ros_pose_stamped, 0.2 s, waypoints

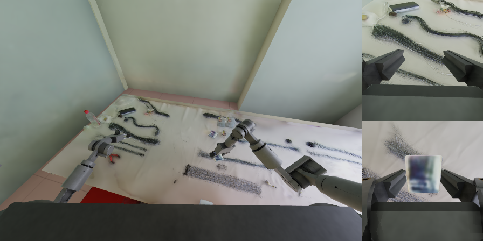R 506 -259 77, 16 4 -99, 26 -97 0, 67. L 687 480 84, 73 1 -68, 2 -100 0, 74. Base. Camera 108 -2 863, 69 1 -72, 1 -100 0
right_pose: {position: {x: 0.5056, y: -0.2588, z: 0.0769}, orientation: {x: -0.988, y: -0.129, z: -0.082, w: 0.011}}
right_gripper: {position: 0.0672}
left_pose: {position: {x: 0.6874, y: 0.4802, z: 0.0843}, orientation: {x: -0.917, y: -0.011, z: -0.398, w: 0.003}}
left_gripper: {position: 0.0742}
base: {forward: 0.0000, left: 0.0000, turn_left: 0.000}

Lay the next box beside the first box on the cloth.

right_pose: {position: {x: 0.4541, y: -0.2551, z: 0.0765}, orientation: {x: -0.974, y: -0.213, z: -0.079, w: 0.018}}
right_gripper: {position: 0.0558}
left_pose: {position: {x: 0.6873, y: 0.4804, z: 0.0843}, orientation: {x: -0.917, y: -0.011, z: -0.398, w: 0.003}}
base: {forward: -0.0002, left: -0.0001, turn_left: 0.000}
